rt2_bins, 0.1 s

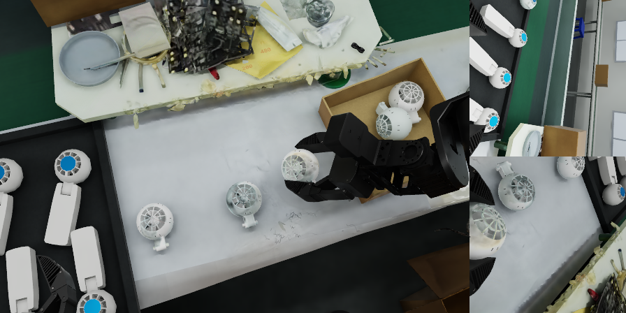R 362 -212 80, 57 39 -72, 55 -83 -2, 60. L 474 224 200, 94 -14 -30, -14 -99 2, 94. Camera 233 21 889, 24 -19 -95, -61 -79 0

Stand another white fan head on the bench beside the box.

0 127 133 132 146 124 117 126 128 128 128 128 128 128 0
